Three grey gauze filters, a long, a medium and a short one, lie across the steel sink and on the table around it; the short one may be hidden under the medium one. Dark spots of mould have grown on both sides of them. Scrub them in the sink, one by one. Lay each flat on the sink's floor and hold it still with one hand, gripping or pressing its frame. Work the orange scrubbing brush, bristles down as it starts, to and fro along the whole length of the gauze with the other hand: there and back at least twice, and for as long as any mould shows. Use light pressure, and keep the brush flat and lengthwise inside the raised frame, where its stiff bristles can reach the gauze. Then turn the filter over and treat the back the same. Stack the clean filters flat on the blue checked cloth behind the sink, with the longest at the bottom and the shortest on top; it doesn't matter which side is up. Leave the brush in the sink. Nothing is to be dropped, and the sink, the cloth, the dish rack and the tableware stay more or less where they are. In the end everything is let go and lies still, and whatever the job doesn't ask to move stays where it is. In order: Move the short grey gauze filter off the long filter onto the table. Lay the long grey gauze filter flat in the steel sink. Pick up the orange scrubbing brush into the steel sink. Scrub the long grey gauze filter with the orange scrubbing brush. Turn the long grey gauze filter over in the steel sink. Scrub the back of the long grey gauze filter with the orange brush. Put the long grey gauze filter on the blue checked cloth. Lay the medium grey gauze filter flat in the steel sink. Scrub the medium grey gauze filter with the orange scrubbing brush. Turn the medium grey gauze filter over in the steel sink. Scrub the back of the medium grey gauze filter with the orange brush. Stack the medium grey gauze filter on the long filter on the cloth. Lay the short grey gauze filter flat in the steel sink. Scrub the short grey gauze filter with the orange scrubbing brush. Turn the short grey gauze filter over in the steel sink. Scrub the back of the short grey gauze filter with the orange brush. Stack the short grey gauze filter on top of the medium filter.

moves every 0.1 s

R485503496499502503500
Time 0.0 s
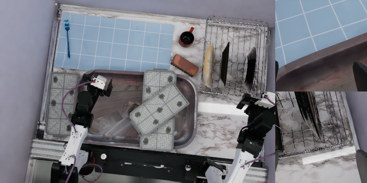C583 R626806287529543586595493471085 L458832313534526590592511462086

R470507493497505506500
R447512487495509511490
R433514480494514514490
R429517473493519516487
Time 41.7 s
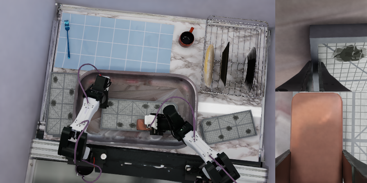C583 R510863256418558498500504600051 L453872281503599511600498495007

R450504510502505499490 L496510492497500502493
R457504509502504499490 L497510492497500501493
R445503510502504499490 L496510492497500501493
R450506508502504499490 L497510492497499501493
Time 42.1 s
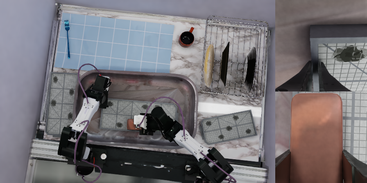C583 R498863256419558499501504600051 L453872281502599511600498494007

R463506508501504499490 L498510492497499501493
R459505508502503499490 L499510492497499501493
R456505509502503499490 L498510492497499501493
R459506509502503499490 L498510492496499500493
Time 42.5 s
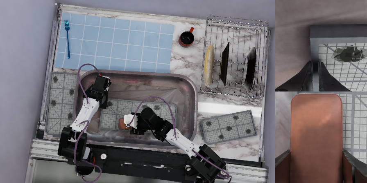C583 R486863257419558499502504600052 L453872281502599511600499494007

R456505509502503499490 L498510492496498500493
R456505509502503499490 L499510492496499500493
R459505509501503499490 L499510492496499500493
R461506508501503499490 L499510492496499500493
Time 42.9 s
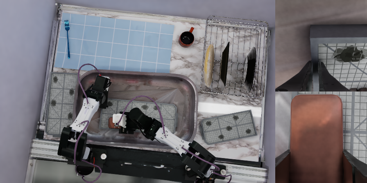C583 R474863258418558500502503600051 L452872281502599511600499493007

R465506507501503498490 L499510492496498500493
R489508505501503498490 L499510492496499501493
R513512504501503498490 L499510492496498501493
R536512502501503498490 L500510492496498500493
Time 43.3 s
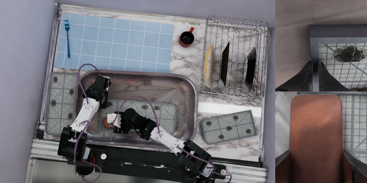C583 R469863258418557500502502600051 L452872281502599511600499493007

R538513501500502497490 L499510492496498500493
R547513499498501495490 L499510492496498500493
R550512499498501494490 L500510492497498500493
R557512498499501494490 L500510492497498500493
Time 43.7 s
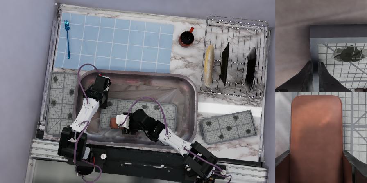C583 R479863257416554502503502600052 L453872280502599511600499493007

R549512499499501494490 L500510492496498500493
R549511499499501494490 L499510493496498500493
R550512499499500494490 L499510493496498500493
R557512499499501494490 L499510493496498500493
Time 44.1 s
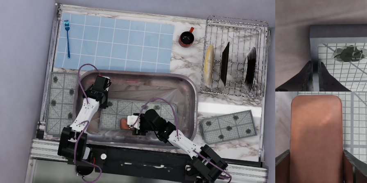C583 R492863257416554501502502600052 L453872280502599511600499493007

R549513499499501494490 L500510492496499500493
R548513499499501494490 L500510492497499500493
R549513499500501494490 L500510492497499500493
R557513499499501494490 L499510493496498500493
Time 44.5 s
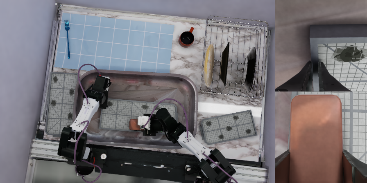C583 R504863256415553501502502600051 L453872280502599511600499493007

R549514499499502493490 L499510493496498500493
R549515498499501493490 L499510493496498500493
R549516496499501493490 L500510492497499500493
R557516495499501493490 L499510492497499500493
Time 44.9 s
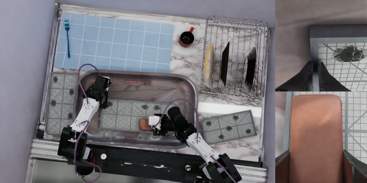C583 R515863257415553502503501600051 L453872280502599511600499493007

R550517495498501493490 L499510493497499500493
R528514496498500493490 L499510493496498500493
R507512497498499493490 L499510493497499500493
R491512501498500493490 L499510493497499500493
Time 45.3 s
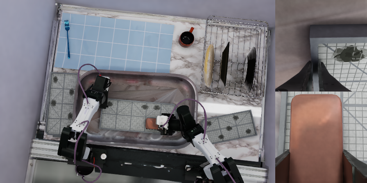C583 R522863257415553503504501600052 L453872280502599511600499493007

R481512507498501493490 L499510492497499500493
R468513511498501493490 L499510492497499500493
R461513516498502494490 L499510492497499500493
R472510515499503495460 L499510492497499500493
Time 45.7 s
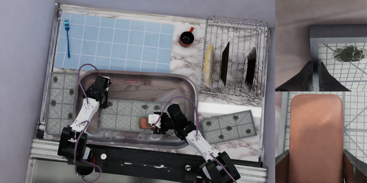C583 R512864258416555499500502600053 L453872280502599511600499493007

R471510518499504495460 L499510492497499500493
R469510520500505495460 L499510492496499500493
R468510521500505495490 L499510492496499500493
R463509520501504496490 L499510492497499500493
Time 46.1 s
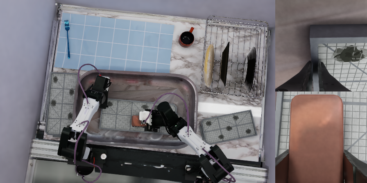C583 R503864261417556498500504600053 L453872280502599511600499493007

R461508519502505496490 L499510493497499501493
R463508518502504496490 L499510493497499501493
R459507517502505497490 L499510492496499500493
R458505516502505497490 L499510493496498500493
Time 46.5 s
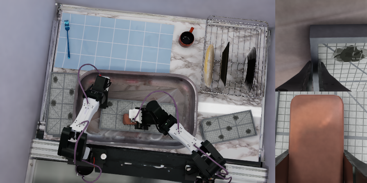C583 R491864263418557498500504600052 L453872280502599511600499493007

R460504515502505497490 L499510493496498500493
R457505514502504497490 L500510492496499500493
R457505513502505498490 L500510493497499500493
R459507514502505498490 L500510492497499500493
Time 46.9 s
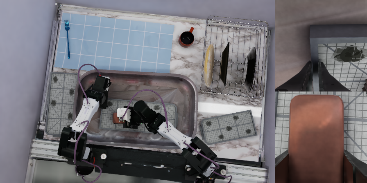C583 R478864264418557498500504600052 L453872280502599511600499493007

R461506513502505498490 L499510493496498500493
R462506513501505498490 L499510493496498500493
R488507511501505497490 L499510493496498500493
R515510508501504497490 L500510493497499500493
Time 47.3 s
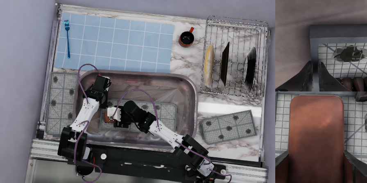C583 R468865265417556498500503600052 L453872280502599511600499493007

R538514506501504497490 L499510492497499500493
R540514505501504496490 L499510493497499500493
R548514505500504495490 L499510493496499500493
R553513507500504494490 L499510493496499500493
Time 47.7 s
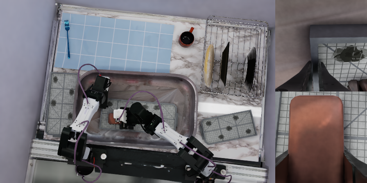C583 R476865263416554498500502600052 L453872280502599511600499493007

R561513506500504494490 L499510492497499500493
R553512507500504493490 L499510493497499501493
R552513506500504493490 L499510493497499501493
R552513504500503493490 L499510493496499500493
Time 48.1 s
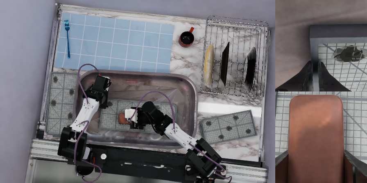C583 R488865264416554499500502600052 L453872280502599511600499493007

R559515502500503493490 L499510493496498500493
R551514503499503493490 L499510493496498500493
R551513502499503493490 L500510492497499500493
R552513501499502493490 L500510492496499500493
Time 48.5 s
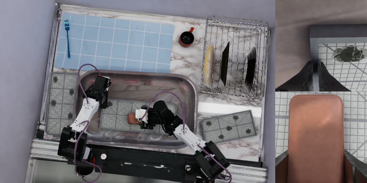C583 R500865264415553500501502600052 L453872280502599511600499493007

R559515499499503493490 L500510492496499500493
R551515500499503494490 L499510493496498500493
R551517498499502493490 L499510493496498500493
R551516496499501493490 L499510493497498500493
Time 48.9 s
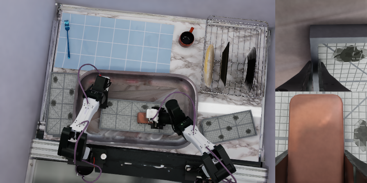C583 R512865265415552501502501600053 L453872280502599511600499493007

R559516495498501493490 L499510493497499500493
R552515494498501492490 L499510493497499501493
R530512496498500492490 L499510493497499500493
R509510498498499492490 L500510493496499500493
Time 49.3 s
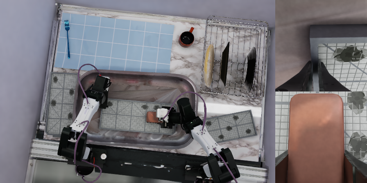C583 R522865266415553503504501600052 L453872280502599511600499493007

R493510504498500493490 L499510493496498500493
R484511511498501493490 L500510492496499500493
R472512517498501494490 L499510493497499500493
R465511522498502494490 L500510493497499500493
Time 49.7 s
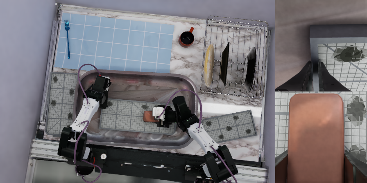C583 R517865267416554500502503600053 L453872280502599511600499493007

R461509526499503495490 L499510493496499500493
R460508529500503495490 L499510492496499500493
R468507527501504495490 L499510493497499500493
R466505527502504496490 L500510492497499500493
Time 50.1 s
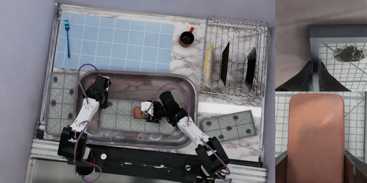C583 R505865271417556497500505600053 L452872280502599511600499493007

R464504525502505496490 L499510492496499501493
R467504523503505496490 L499510493496499500493
R463505519503505497490 L499510493496498500493
R462506517503505497490 L499510493496498500493
